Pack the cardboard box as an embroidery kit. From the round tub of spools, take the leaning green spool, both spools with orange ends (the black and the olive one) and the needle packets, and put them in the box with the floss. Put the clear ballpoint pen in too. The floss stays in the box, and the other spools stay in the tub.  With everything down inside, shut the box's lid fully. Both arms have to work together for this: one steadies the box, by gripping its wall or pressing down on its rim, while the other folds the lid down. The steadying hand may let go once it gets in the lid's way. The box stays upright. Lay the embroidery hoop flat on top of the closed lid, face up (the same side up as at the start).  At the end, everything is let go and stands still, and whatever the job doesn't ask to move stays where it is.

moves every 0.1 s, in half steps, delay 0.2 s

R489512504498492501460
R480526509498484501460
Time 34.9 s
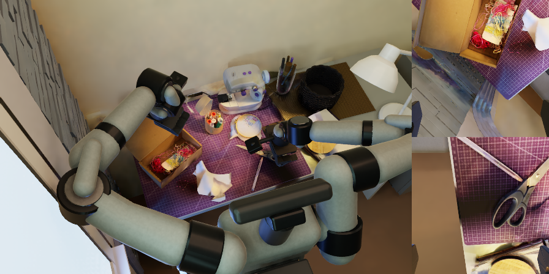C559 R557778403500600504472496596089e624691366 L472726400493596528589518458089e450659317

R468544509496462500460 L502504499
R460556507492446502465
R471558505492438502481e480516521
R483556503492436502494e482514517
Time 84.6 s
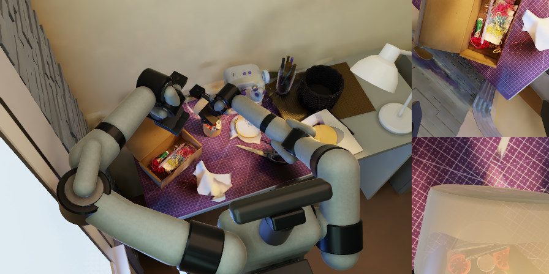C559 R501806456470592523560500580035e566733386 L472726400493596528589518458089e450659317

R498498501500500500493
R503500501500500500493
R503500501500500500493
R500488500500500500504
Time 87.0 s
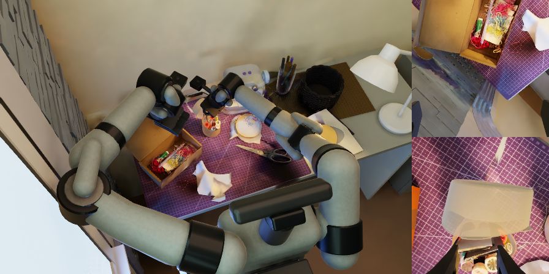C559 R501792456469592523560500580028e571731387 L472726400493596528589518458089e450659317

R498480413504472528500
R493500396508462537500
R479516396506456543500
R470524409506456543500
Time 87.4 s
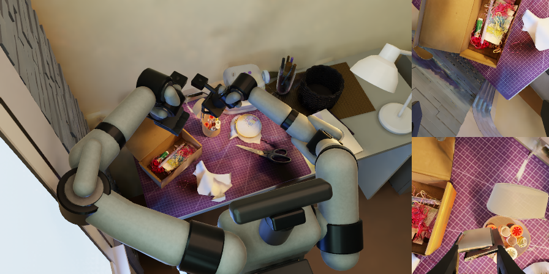C559 R498778442446581522543504590028e587735383 L472726400493596528589518458089e450659317

R457528430510456545500
R446532434510454545500e522526471
R434558446508456542500e480544477
R421572460509458539500
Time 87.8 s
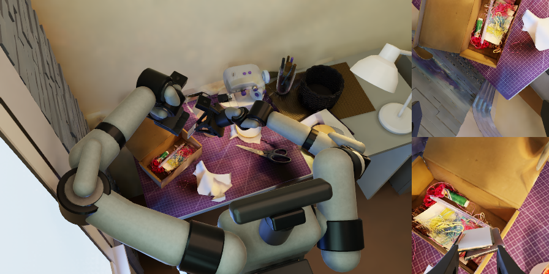C559 R489782427418557506511505599028e598741376 L472726400493596528589518458089e450659317

R436582473505468529500
R453576479503478521500
R476554491502488511500
R486538487499494505500
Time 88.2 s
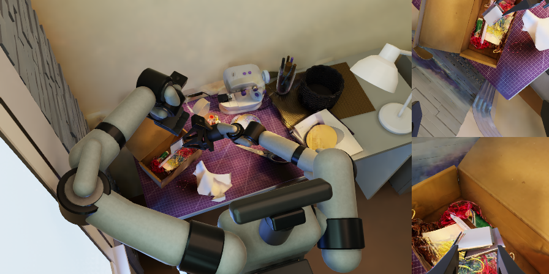C559 R479797423409541491490500600028e591749372 L472726400493596528589518458089e450659317

R487512486499494503514
R492502491501496502511
R495498491500496500507
R495498491
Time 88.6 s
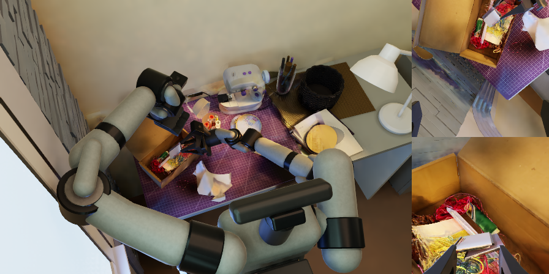C559 R478804423408538489488500599037e585753371 L472726400493596528589518458089e450659317

R495498491
R495498491
R494498494
R495498496
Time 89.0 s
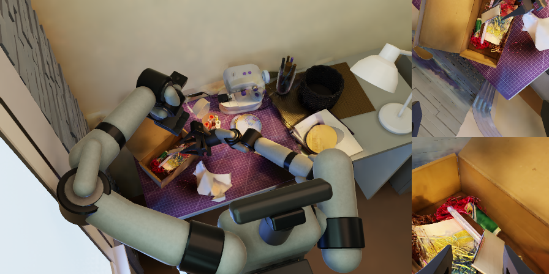C559 R478804422408538488487500599037e585753371 L472726400493596528589518458089e450659317

hold
hold
hold
R514488501
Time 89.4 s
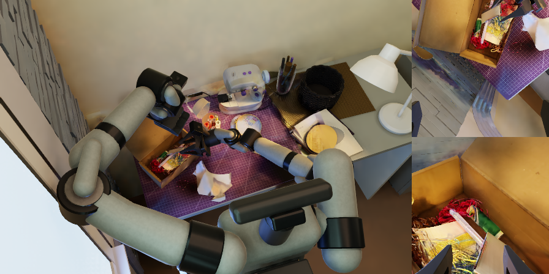C559 R477803422408538487486500599037e586753371 L472726400493596528589518458089e450659317

R525474504
R548462516501512490500
R566458526501522478500
R561468545506538466462
R555488558507548457462
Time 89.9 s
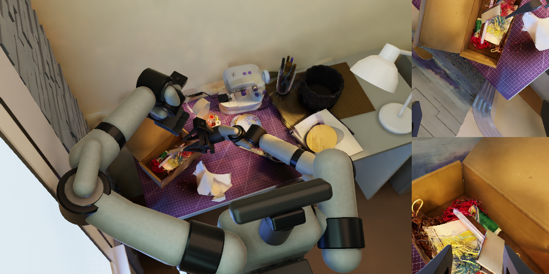C559 R482797422409541491490500599037e591750372 L472726400493596528589518458089e450659317

R541502550505550453477
R529504546504550456500
R520508546507552457500
R512512541505550458500
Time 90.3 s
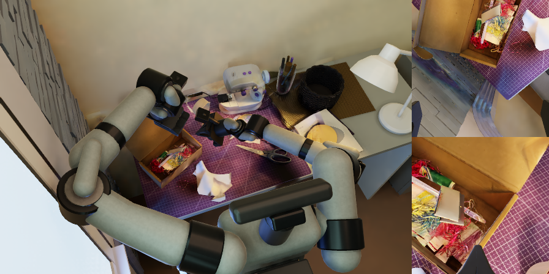C559 R494797435433570524527493596000e594744375 L472726400493596528589518458089e450659317

R509528539504548459500
R511542540504546459500
R503560526503532470500
R495578507502520483500
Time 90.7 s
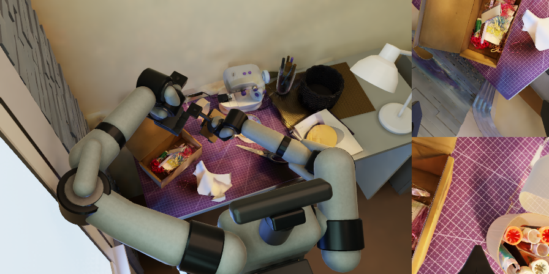C559 R498802442465584542551479584000e581747377 L472726400493596528589518458089e450659317

R501568502500510493500e456532472
R502550499e475530473
R500524500
R499508505
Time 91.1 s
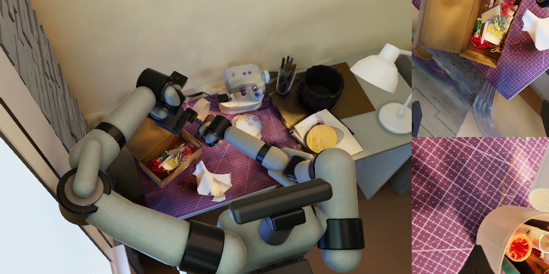C559 R500816446482586547558471576000e568751374 L472726400493596528589518458089e450659317

R509500516
R516498523
R516498523
R518500519e501504497
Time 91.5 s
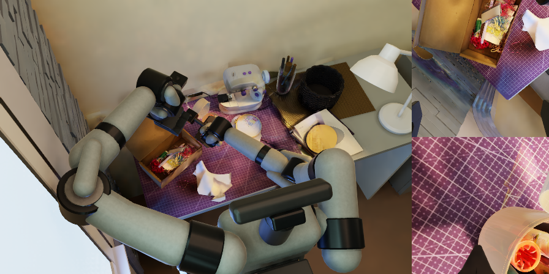C559 R499816447480586546558473577000e568752373 L472726400493596528589518458089e450659317

R513502511e500506496
R504504500
R500506496
R501504497
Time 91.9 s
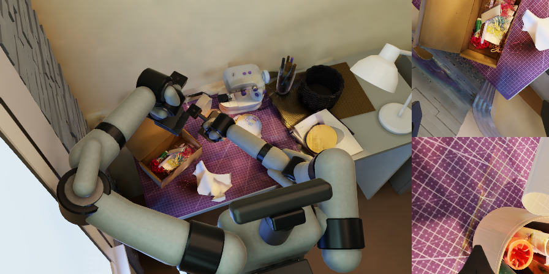C559 R502815451480586548558471576000e568752374 L472726400493596528589518458089e450659317

R501504497
hold
hold
hold
